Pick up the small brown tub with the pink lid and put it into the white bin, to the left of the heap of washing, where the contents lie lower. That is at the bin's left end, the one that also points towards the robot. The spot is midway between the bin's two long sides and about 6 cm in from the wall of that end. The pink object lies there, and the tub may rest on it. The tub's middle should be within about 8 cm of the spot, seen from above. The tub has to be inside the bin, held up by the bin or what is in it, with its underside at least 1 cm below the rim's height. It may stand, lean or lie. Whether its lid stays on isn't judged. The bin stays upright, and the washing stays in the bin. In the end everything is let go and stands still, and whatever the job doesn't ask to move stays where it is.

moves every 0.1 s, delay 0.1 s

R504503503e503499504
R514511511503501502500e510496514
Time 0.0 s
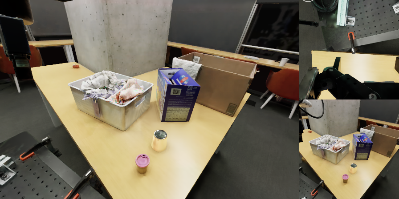C531 R431536310506596472430524567088e366446228

R530524523505503503500e522492530
R551540534509505505500e537489547
R571557539511507507500e554489564
R589572538513510508500e570494575
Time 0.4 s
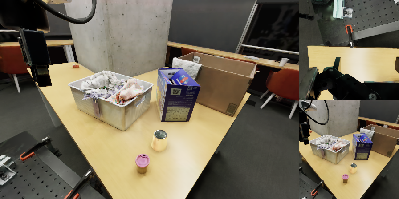C531 R439542315505597478431519570088e371445234

R602585532513512507500e584502579
R577565522509509506500e568505560
R580570513508510504500e572514556
R581573505509510501500e572521549
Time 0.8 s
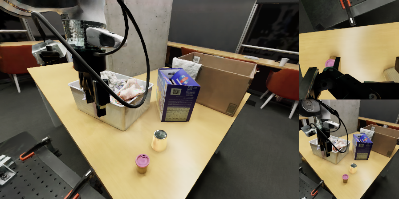C531 R464564321498599489439507579088e390444252

R588579494509512498500e575528544
R585582482508512498500e575533538
R572573479506510498500e566533530
R551553485504507498500e548527520
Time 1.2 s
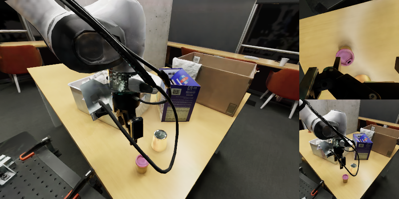C531 R486586317498600497448502586088e408450263

R531529496503503498500e528517512
R516510504
R508498507
R505494506
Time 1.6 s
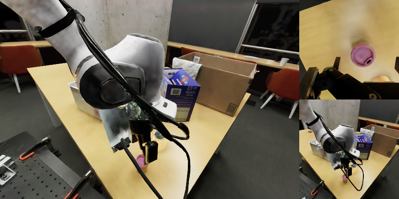C531 R495598314499600498452501588088e419456268

R504495505
R502496504
R502497503
R501498501
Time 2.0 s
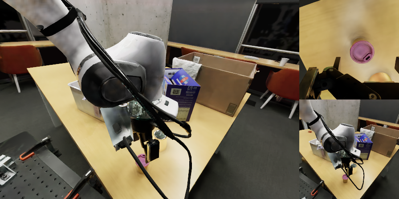C531 R496597315500600499452500588088e419456268

hold
hold
hold
hold
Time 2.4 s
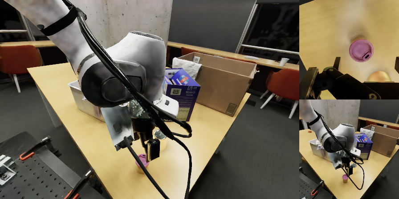C531 R497597315500600500452500588088e419456268

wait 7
R498500499
R498500499
hold
hold
hold
hold
hold
hold
R502512499
R503524498
R504524499
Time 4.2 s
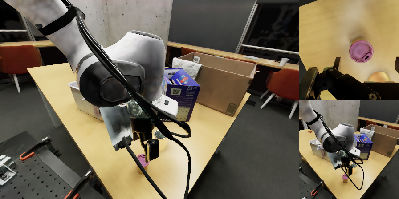C531 R496597315500600500452500588088e419456268

R505531499
R507532500
R507532501
R507527501
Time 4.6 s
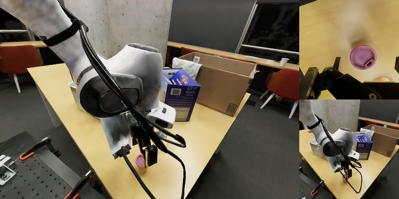C531 R495603314500600500452500588088e422458270

R508524502
R508521502
R509519503
R509518503
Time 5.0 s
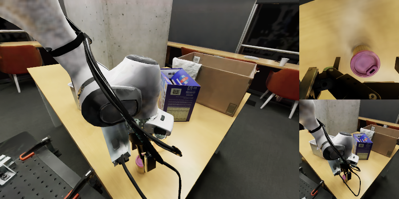C531 R495608314500600500452500588088e424461271

R509515503
R509516503
R509516503
R509515503500500501488
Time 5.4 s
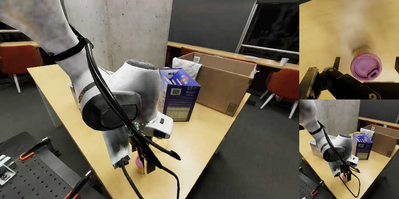C531 R495610314500600500452500588088e425462272

R509513503500500501488
R509511504500500500460
R509510504500500500460
R509509504500500500460
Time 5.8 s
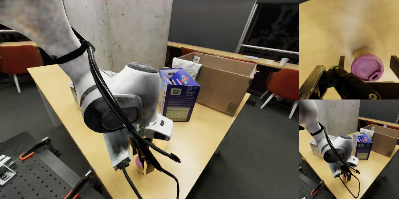C531 R495612314500600500452500588071e426463273

R508509503500500500460
R506507502500500500460
R502505501500500501460
R500505500500500501460
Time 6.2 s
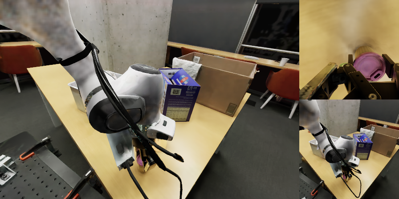C531 R497613315500600500452500588051e428464273

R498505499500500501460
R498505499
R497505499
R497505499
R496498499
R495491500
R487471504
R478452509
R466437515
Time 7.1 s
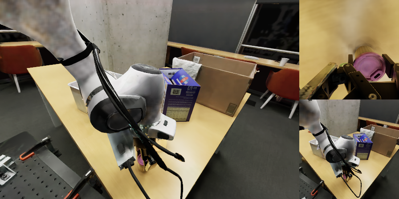C531 R498612315501600501452500588051e427463273

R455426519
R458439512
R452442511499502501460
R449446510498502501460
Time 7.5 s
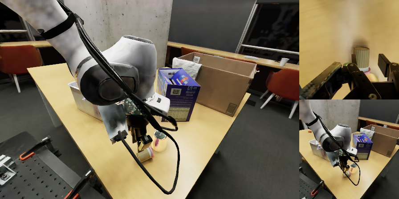C531 R491597323500600502451499587037e418457270

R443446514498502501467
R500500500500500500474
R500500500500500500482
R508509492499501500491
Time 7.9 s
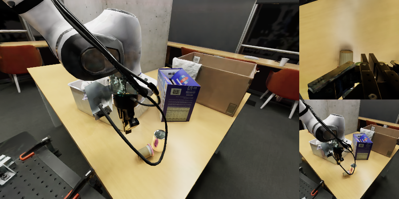C531 R483589328500600502450498587005e410452267

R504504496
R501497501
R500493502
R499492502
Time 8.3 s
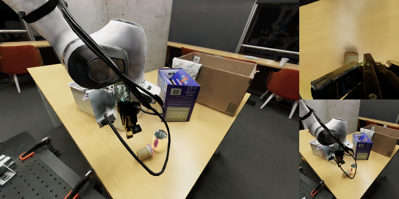C531 R485592327499600501451498587000e413454269

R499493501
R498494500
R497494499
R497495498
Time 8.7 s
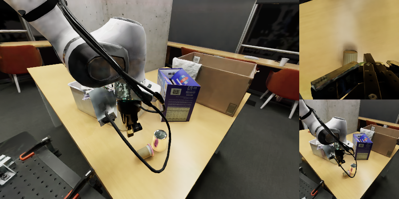C531 R485591328499600502451498587000e413454269

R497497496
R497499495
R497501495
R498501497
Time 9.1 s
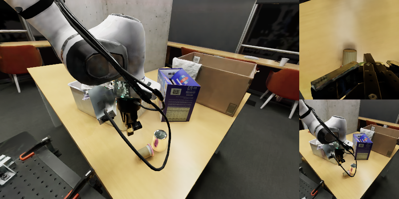C531 R485590328500600502451498587000e412453268

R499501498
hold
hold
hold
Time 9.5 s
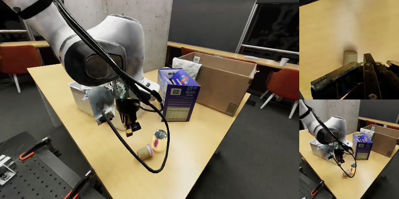C531 R484590327500600502451498587000e412453268

hold
R506502501500500500540
R511505501500500500540
R522512503500501500540
R531518504499501500540
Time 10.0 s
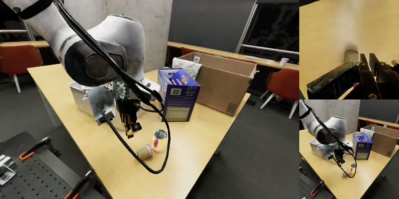C531 R485590326500600502451499587016e412453268

R535523506499502501540
R530523507499501501540
R526525507499500501540
R521525507499500501540
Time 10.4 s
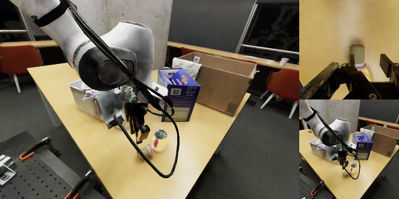C531 R491593326500600501453499588051e416456270

R519523507500500501533
R518521506500500501524
R517519506500500500515
R516518506501499500507
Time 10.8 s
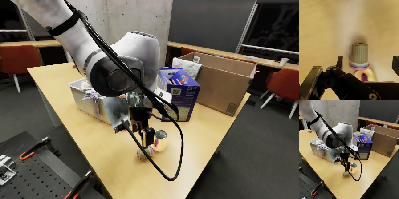C531 R494598327499600500454500589085e420459273

R515518506
R515518505
R514517505
R513514505
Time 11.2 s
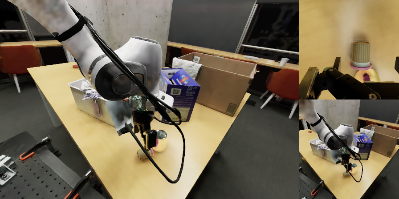C531 R496600327499600499454500589088e422460274

R511512505
R510510505
R509509505
R509509505
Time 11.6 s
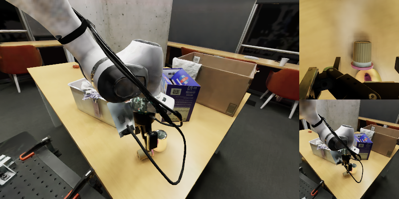C531 R496601327499600499455500589088e423461275

R509509505
R508508504
R505507504
R502504504
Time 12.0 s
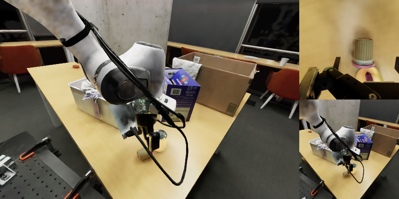C531 R498603327500600500453500589088e424463275

R500501503
R499498502
R498497501
R498497500
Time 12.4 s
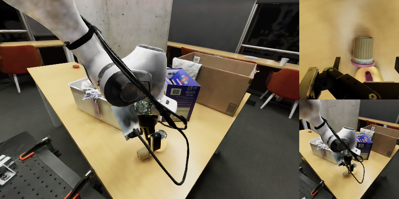C531 R499604328500600500453500588088e425464276

R498498499
R498498499
R498498499
R498498499
R498498499
R498498498
R498498498
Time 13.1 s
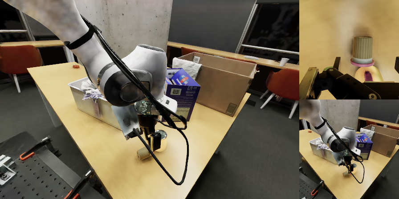C531 R499604328500600501453499588088e425464276

R498498498
R498498498
R497499498
R497499498
R498500498
R498500499
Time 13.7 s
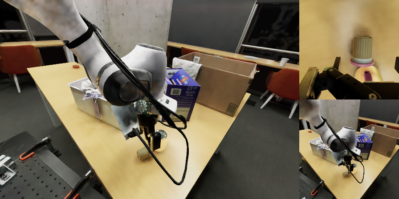C531 R499604328500600501453499588088e425463276

hold
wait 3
R501511501499501500500
R501521501
R502521501
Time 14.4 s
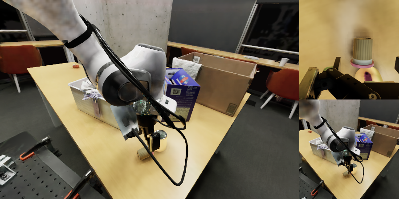C531 R498604328499600500453499588088e425463276

R503527502500502500500
R505529504
R507530505501503498500
R508525505
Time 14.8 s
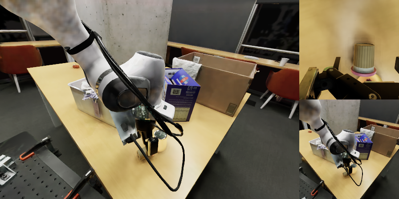C531 R497609327498600500454499589088e427465277

R508523506
R508520506
R508519506
R509517506
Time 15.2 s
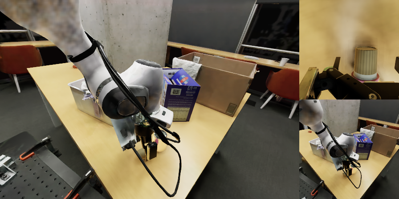C531 R497613327498600500454499589088e429467278

R509517507
R509517507
R509516507
R509515507
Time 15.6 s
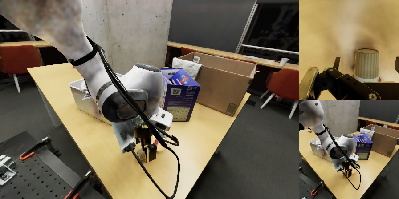C531 R497616326498600500454499589088e429469279

R510513507
R510512507
R510511507500502499478
R509510507500502499478
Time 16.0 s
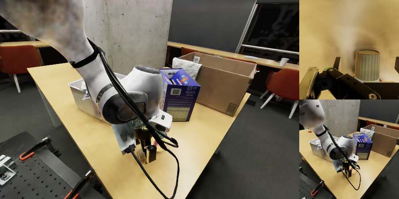C531 R497617327498600500454499589087e430469279

R509510507500502499460
R508510506500502499460
R507509506500502499460
R505507504500501499460
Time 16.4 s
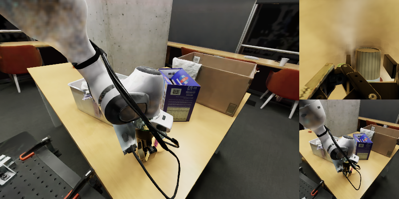C531 R498618327498600500455499589052e431471280

R504504503500500499460
R501501501500500499460
R500501500500500499460
R499501500500500499460
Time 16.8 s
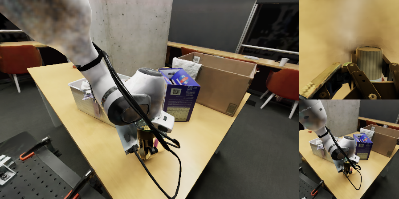C531 R499619328499600500455499590041e432472281

hold
hold
R498501499
R498501498
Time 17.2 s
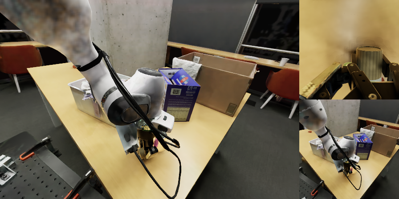C531 R499619329499600501456499590041e432472281

R498501498
R498501498
R498501498
R495494497
R493487496
R479470493
R465454490
R452439490499501500490
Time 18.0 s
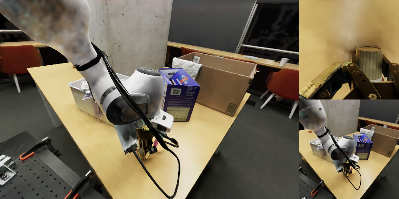C531 R498618329500600501456499590041e430470280

R443430489500502500490
R453442488
R450444488498504500490
R448445488498506500490
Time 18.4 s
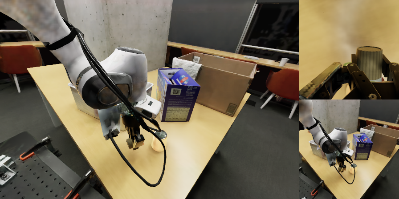C531 R487605330501600502457499590041e419460276

R443442494498508500490
R439437499498509500490
R439435504498510499490
R441435507498511498490
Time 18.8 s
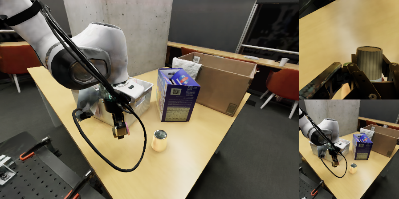C531 R473592333502600502466499594041e407452269

R443437511498511498490
R446439514497512498490
R450442518497512498490
R454444522497513497490
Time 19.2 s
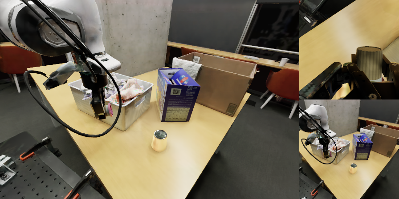C531 R457577341504600502477499597041e395446261

R458447528497514497490
R462448533497514497490
R469453533497513497490
R476459531496511497490
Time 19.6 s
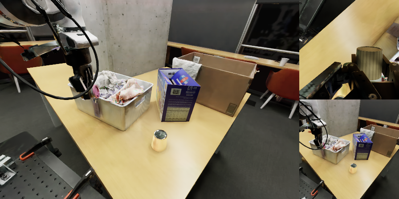C531 R443564352506600502491498600041e388445258

R481464528496510497490
R485468529496510497490
R486472532496510497490
R487474534496510498490
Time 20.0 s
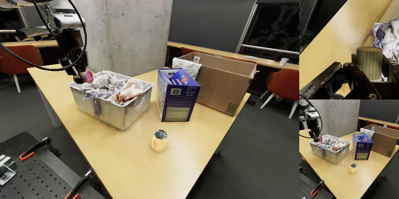C531 R435555363508600502501498600041e387445259

R488477537495510498490
R489478540495510498490
R490479541496510498490
R491481543496509498490
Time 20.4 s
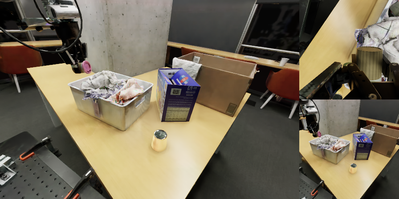C531 R430550375510600501512498599041e389447266

R492482543496509498490
R493483543496509498490
R494486545496509498490
R495489546496509498490
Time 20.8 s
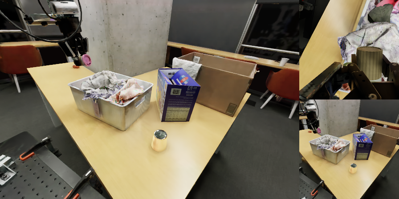C531 R426547388511599500520498598041e392450275

R495491546496509498490
R497497546496509498490
R498500547496509498490
R500503546496509498490
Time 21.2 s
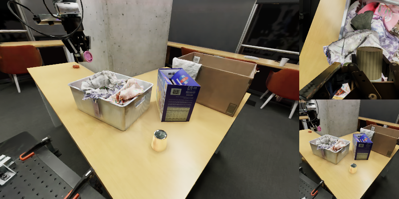C531 R422547402512599498529498596041e395457287

R501509544496508498490
R503514542496508498490
R505518539497508497490
R506523533497508497490
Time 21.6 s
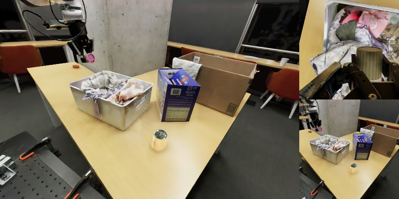C531 R420553415513599496536499593041e397467299

R507527528497507497490
R507527522497507498490
R508517514497505498490
R509513508497504498490
